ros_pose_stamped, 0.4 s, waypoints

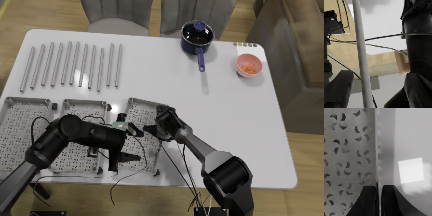R 341 -57 58, 11 -2 -99, -14 -99 0, 2. L 228 30 258, 8 -75 -66, 98 -6 19, 50. Camera -3 -2 919, 48 -4 -88, 5 -100 8
right_pose: {position: {x: 0.3414, y: -0.0574, z: 0.0579}, orientation: {x: 0.996, y: -0.072, z: 0.057, w: 0.003}}
right_gripper: {position: 0.0025}
left_pose: {position: {x: 0.2284, y: 0.0304, z: 0.2578}, orientation: {x: 0.689, y: 0.596, z: -0.232, w: 0.340}}
left_gripper: {position: 0.0503}

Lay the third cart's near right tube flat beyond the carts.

right_pose: {position: {x: 0.3398, y: -0.0612, z: 0.0550}, orientation: {x: 0.996, y: -0.072, z: 0.050, w: 0.010}}
right_gripper: {position: 0.0000}
left_pose: {position: {x: 0.2063, y: 0.0078, z: 0.2655}, orientation: {x: 0.609, y: 0.638, z: -0.328, w: 0.339}}
left_gripper: {position: 0.0510}
